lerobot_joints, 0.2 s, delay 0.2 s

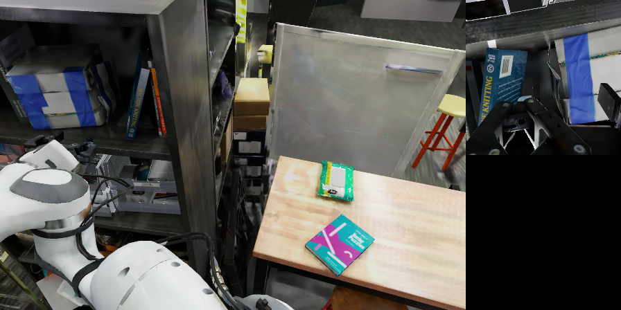R joints 19 -23 26 -114 -65 132 95, 491 356 590, 96 -9 -26, 15 97 22, 65. Camera -140 39 1052, 75 -9 -66, -12 -99 0
{"j1.pos": 19.1, "j2.pos": -23.3, "j3.pos": 26.0, "j4.pos": -114.5, "j5.pos": -65.0, "j6.pos": 131.9, "j7.pos": 95.3, "grip.pos": 73}

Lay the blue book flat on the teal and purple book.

{"j1.pos": 15.8, "j2.pos": -35.7, "j3.pos": 14.6, "j4.pos": -125.5, "j5.pos": -67.9, "j6.pos": 148.6, "j7.pos": 99.9, "grip.pos": 59}
